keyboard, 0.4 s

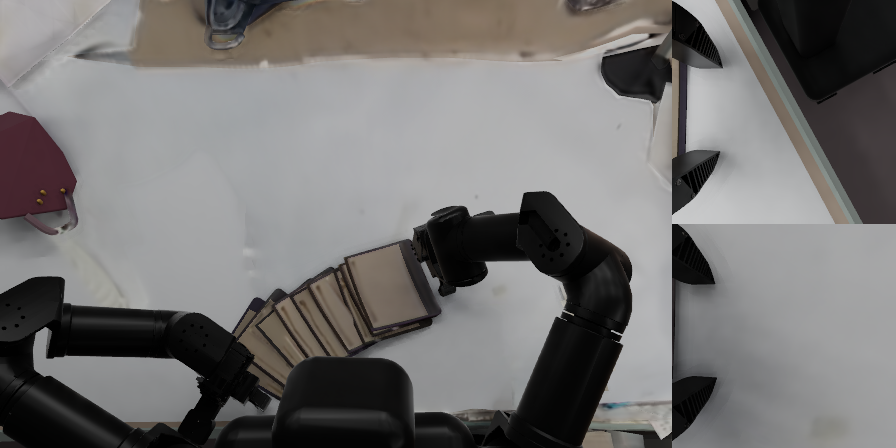R 200 1201 465, 8 100 3, 35 0 -94, 82. L -209 1199 207, 0 100 0, -87 0 50, 76. Camera 1198, -2 90 44, 100 2 0

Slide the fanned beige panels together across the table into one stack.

R> f6 s1 k1 z12 L> x1
